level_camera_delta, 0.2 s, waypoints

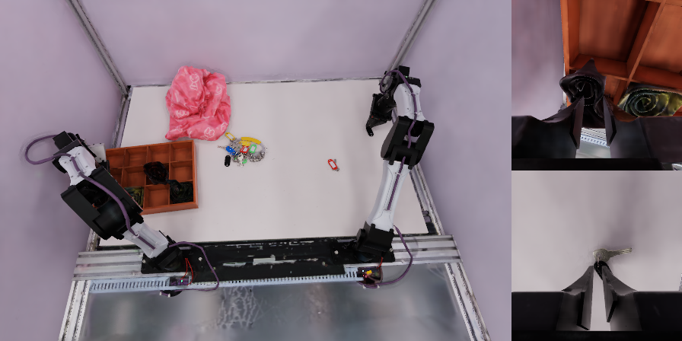R 459 921 699, -9 96 28, 96 16 -23, 15. L -508 866 373, -21 97 12, 95 17 27, 27. Camera 947, 0 89 47, 100 0 0

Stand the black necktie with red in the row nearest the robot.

R501501502500500500500 L501483499501500502499
